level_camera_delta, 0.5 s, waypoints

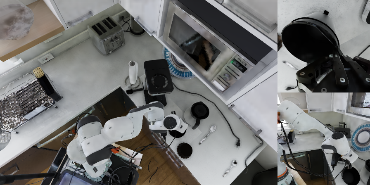R 274 1177 305, 31 91 28, -18 -23 95, 4. Camera 1513, 0 91 41, 100 0 0

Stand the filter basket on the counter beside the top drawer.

R475517513465496491496
